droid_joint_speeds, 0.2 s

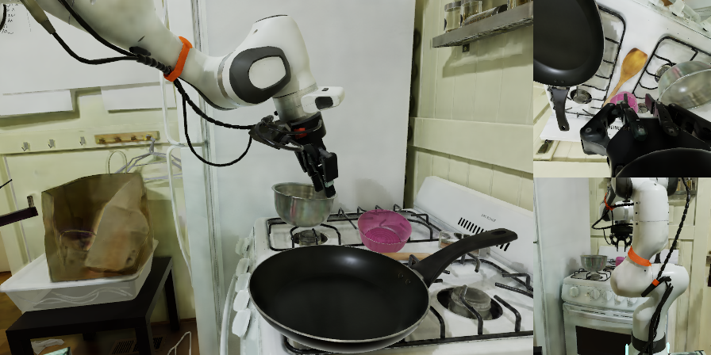R joints 1 0 5 -117 -1 136 10, 631 57 162, 33 2 -94, 7 100 4, 40. Camera 245 -503 336, 40 89 -21, 91 -42 -4

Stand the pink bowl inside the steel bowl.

[0.03, 0.28, 0.00, 0.29, -0.03, 0.00, 0.03, 0.55]
